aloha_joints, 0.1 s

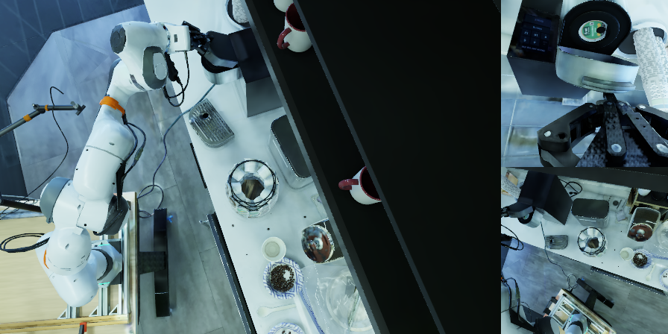R joints 32 30 37 -72 -54 132 51, 505 685 415, 62 38 -68, -51 86 1, 0. Camera 582 3 1479, 2 22 -97, 100 -9 0
[0.550, 0.527, 0.649, -1.257, -0.942, 2.307, 0.897, 0.00]

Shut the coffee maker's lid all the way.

[0.515, 0.425, 0.614, -1.514, -1.034, 2.441, 1.080, 0.00]
